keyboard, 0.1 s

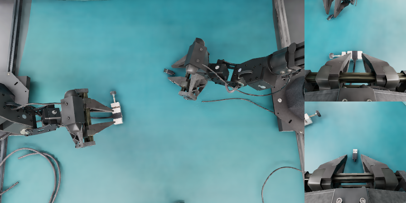R 61 653 225, -77 59 25, 31 0 95, 35. L -123 617 80, 80 57 15, 18 1 -98, 27. Camera 673, 0 98 20, 100 0 0

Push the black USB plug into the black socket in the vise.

R> d1 f3 x1 L> d2 f2 x1
